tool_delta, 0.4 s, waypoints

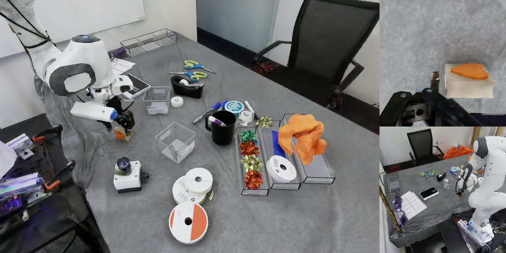R -287 572 601, 0 100 1, -94 -1 33, 75. Camera 612, -3 68 73, 100 5 0

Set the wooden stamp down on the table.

R496496507500501500501
